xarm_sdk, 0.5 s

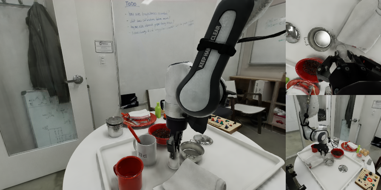R 542 131 66, 0 0 -100, -50 87 0, 37. Camera 225 436 415, 85 -46 -25, -48 -88 -3
arm.set_servo_cartesian([541.8, 131.2, 65.8, 179.9, 0.3, -150.3])
arm.set_gripper_position(375)

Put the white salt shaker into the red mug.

arm.set_servo_cartesian([541.5, 131.6, 65.8, 180.1, 0.3, -150.2])
arm.set_gripper_position(0)
